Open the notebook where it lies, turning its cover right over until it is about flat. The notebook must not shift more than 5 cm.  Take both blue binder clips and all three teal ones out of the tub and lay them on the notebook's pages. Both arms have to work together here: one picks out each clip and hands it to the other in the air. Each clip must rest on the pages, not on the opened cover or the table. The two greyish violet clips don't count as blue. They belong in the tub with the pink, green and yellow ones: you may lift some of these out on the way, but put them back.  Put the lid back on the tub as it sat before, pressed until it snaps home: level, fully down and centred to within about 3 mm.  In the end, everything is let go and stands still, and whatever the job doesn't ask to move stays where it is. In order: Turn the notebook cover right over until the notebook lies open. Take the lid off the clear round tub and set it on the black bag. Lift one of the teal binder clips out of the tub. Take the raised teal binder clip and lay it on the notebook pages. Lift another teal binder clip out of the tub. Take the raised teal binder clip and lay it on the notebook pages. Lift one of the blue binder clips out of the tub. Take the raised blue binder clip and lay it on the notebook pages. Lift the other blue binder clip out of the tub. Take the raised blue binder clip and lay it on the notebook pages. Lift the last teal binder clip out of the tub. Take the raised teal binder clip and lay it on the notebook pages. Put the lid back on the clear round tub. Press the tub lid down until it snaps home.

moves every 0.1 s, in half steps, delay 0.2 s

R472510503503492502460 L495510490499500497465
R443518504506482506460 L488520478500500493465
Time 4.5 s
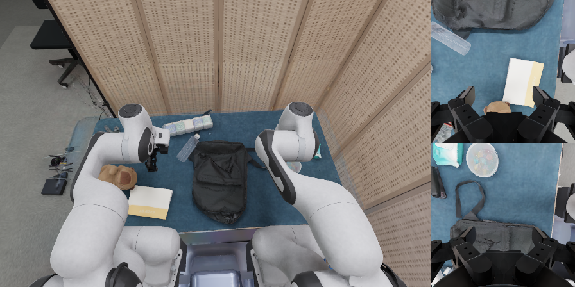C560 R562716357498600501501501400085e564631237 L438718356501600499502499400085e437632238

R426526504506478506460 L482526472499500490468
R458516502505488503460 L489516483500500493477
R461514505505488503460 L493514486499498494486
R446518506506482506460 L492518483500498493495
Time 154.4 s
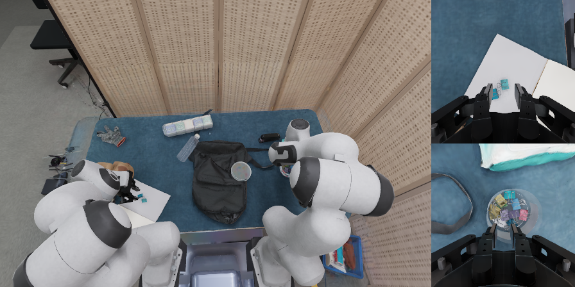C560 R595768376512599496590487459021e572627294 L406765335534594501505500400034e431625261

R476500504503534502500
R478500505505534503500
R476500504505536503500
R476500504505536503500
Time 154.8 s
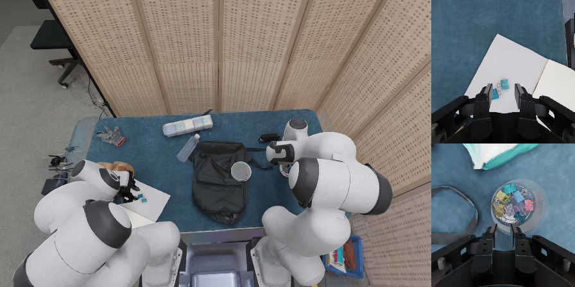C560 R590768376509599495576490436021e571627294 L406765335534594501505500400034e431625261

R476498504503534502500
R476498504503534502500
R478500505503534502500
R476500504505534503500
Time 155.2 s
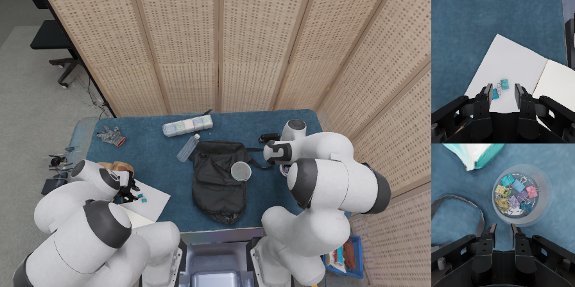C560 R586769375506600495556493418021e570627294 L406765335534594501505500400034e431625261

R476500504505536503500
R477500502506536502500
R485498505503520499500
R485498505502516501500
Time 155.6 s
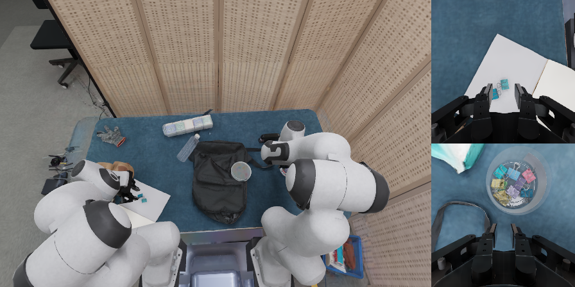C560 R582770375503600497532496405021e569627294 L406765335534594501505500400034e431625261

R487498506503524502500
R485498505503522502500
R483498504503520502500
R483498504503524502500
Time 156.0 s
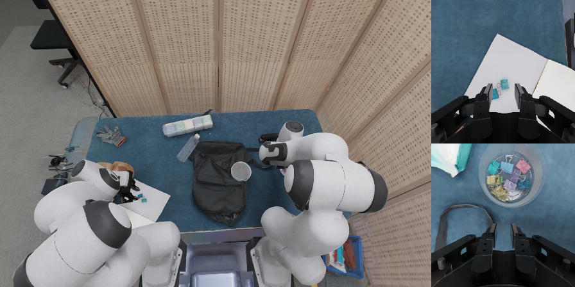C560 R580770375501600498518498402021e568627294 L406765335534594501505500400034e431625261

R482498505504524500500
R489498502503512499500
R495496504
R500496504
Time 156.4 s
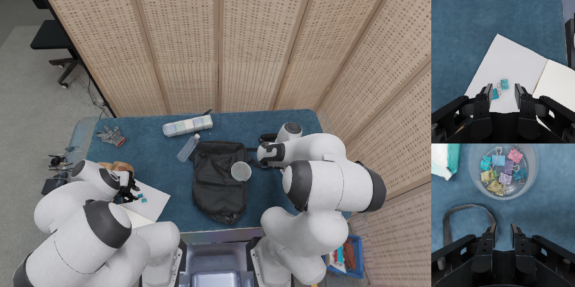C560 R578770375500600499505499400021e567626294 L406765335534594501505500400034e431625261

R500496504
R498498503
R498498503
R498498503
R498498503
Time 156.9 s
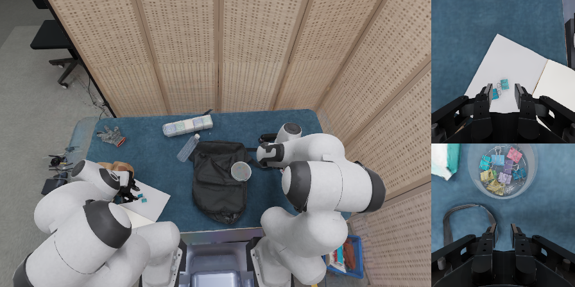C560 R577770375501600500504500400021e567626294 L406765335534594501505500400034e431625261

hold
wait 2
R511500502502486504494
R522500502506472509494
R531500503510468511500
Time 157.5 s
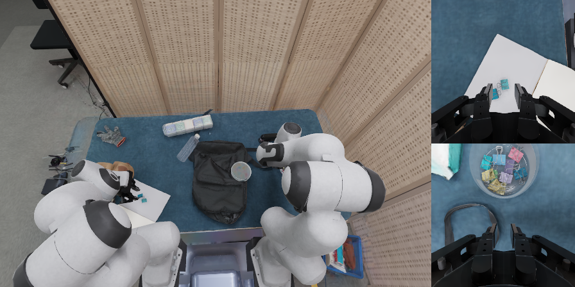C560 R577770376500600500509500400019e567626294 L406765335534594501505500400034e431625261

R531502501510468511500
R522502502510468511500
R526502505511468512500
R528502504511468512500
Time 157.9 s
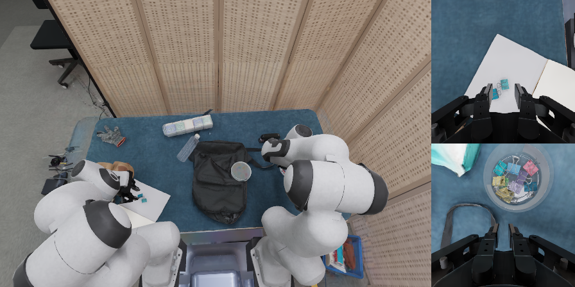C560 R583770376492599506532508406015e569626293 L406765335534594501505500400034e431625261

R528502504510468511500
R524500504510468511500
R526500505510468511500
R527502503510468511500
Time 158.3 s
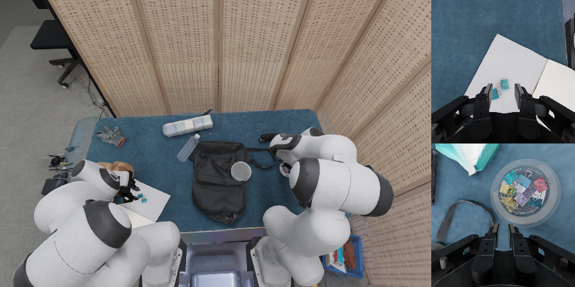C560 R589770377483598510553518417015e573627294 L406765335534594501505500400034e431625261

R527502503508468513500
R526500505508468513500
R528500504510468511500
R528502504510468511500
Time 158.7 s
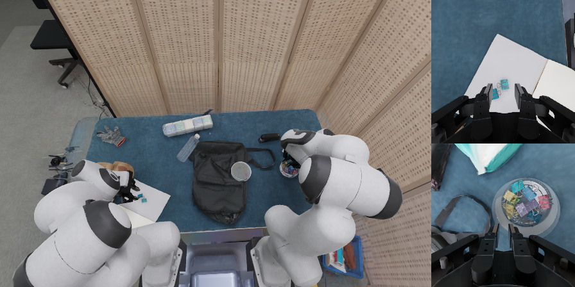C560 R594770377472595511570528434015e580628294 L406765335534594501505500400034e431625261

R527504503510466511500
R527504503510466511500
R527504503508468510500e541516507
R509518504504482505500e533516512
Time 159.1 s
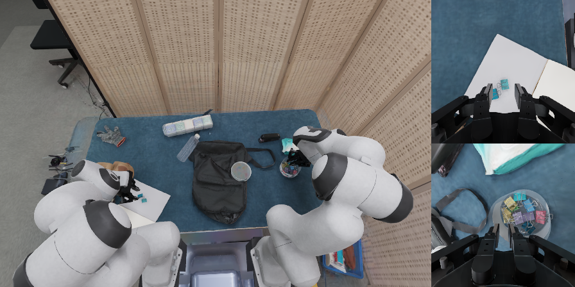C560 R600770378463592510581538455015e588631295 L406765335534594501505500400034e431625261

R495528504501494503500
R486534503
R494526501
R501518503501498498500
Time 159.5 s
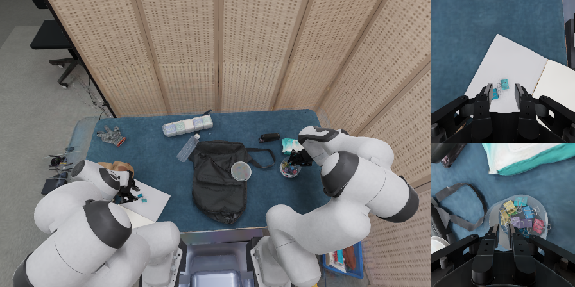C560 R599774379459591508583541463015e594633296 L406765335534594501505500400034e431625261

R496516502
R496518502
R498520499
R498518499500498500500
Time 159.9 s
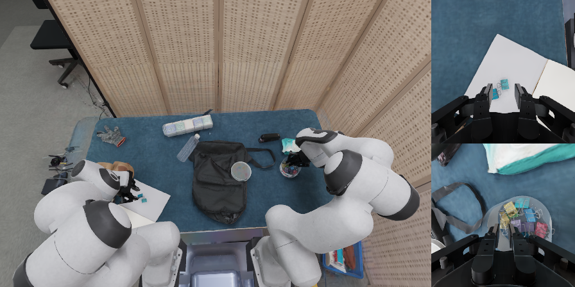C560 R598777379459591508584541464015e596635298 L406765335534594501505500400034e431625261

R499512502
R502508501
R504504500
R503504499
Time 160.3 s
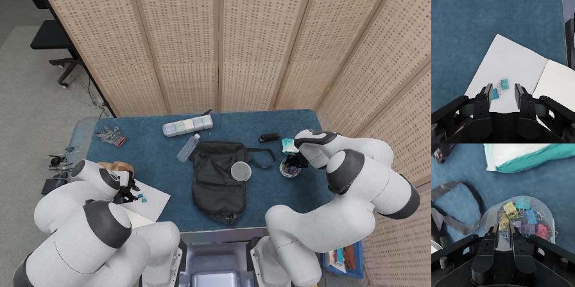C560 R598779379459591508584541465015e598636299 L406765335534594501505500400034e431625261

hold
hold
hold
hold
hold
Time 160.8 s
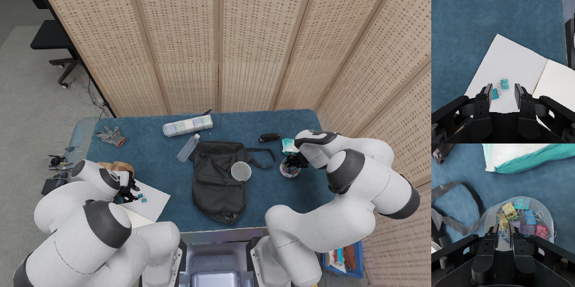C560 R598779379459591508584541465015e598637299 L406765335534594501505500400034e431625261

hold
R499504502
R497508501
R496510502
R497510501
R497510501
R496510500
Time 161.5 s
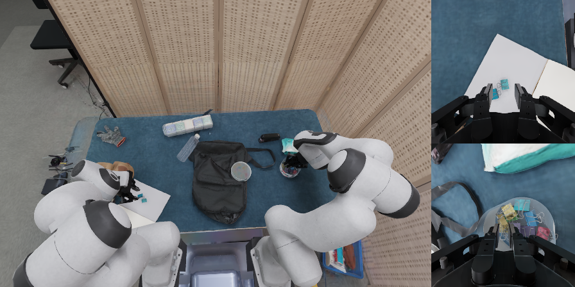C560 R598781379459591508584541465015e600638300 L406765335534594501505500400034e431625261

R494510501
R496508500
R497504501
hold
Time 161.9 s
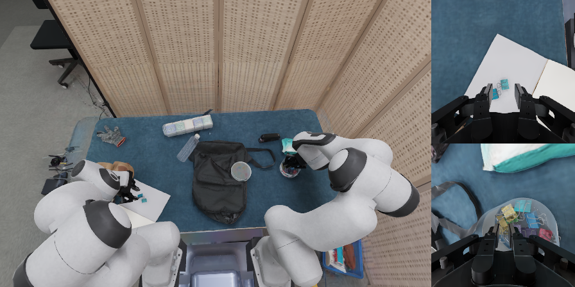C560 R597783380459591508584541465015e601638301 L406765335534594501505500400034e431625261

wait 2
R500502500500500500490
R498502499500500500490
R498502499500500500493
hold
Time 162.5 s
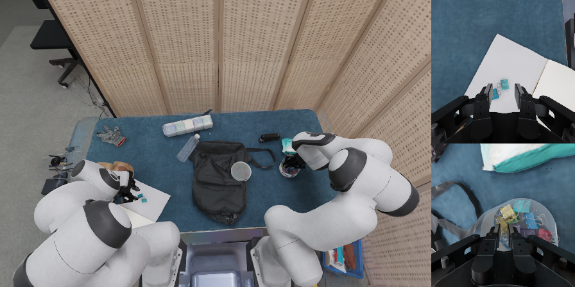C560 R597783380459591508584541465007e601639301 L406765335534594501505500400034e431625261

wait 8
R499492497498496503500
R500482496497490505500
R502478494490484505494
R503480495485482505514
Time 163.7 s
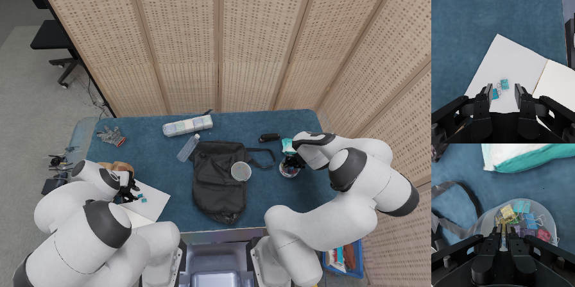C560 R596782379457590505585542467005e601639301 L406765335534594501505500400034e431625261

R499490494479480503500
R498498496475480503500
R499502494473480501492
R501500498475480503486
